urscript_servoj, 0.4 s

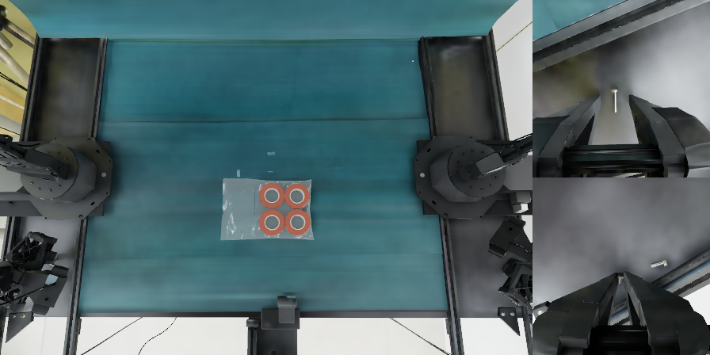R joints 111 -6 56 5 35 147, -217 -565 10, -5 -7 -100, 76 -65 0, 4. L joints -97 -8 59 0 38 -77, -207 496 8, 0 1 -100, -93 36 0, 27. Camera -155 -6 781, 20 0 -98, 0 -100 0
servoj([1.9408, -0.0965, 0.9816, 0.0878, 0.6120, 2.5742]) # right
rq_move(239) # right
servoj([-1.6867, -0.1452, 1.0223, 0.0039, 0.6641, -1.3420]) # left
rq_move(155) # left

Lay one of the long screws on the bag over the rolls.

servoj([1.9265, -0.2190, 0.9367, 0.0717, 0.7707, 2.5801]) # right
rq_move(255) # right
servoj([-1.6872, -0.1228, 1.0265, 0.0052, 0.6397, -1.3426]) # left
rq_move(160) # left
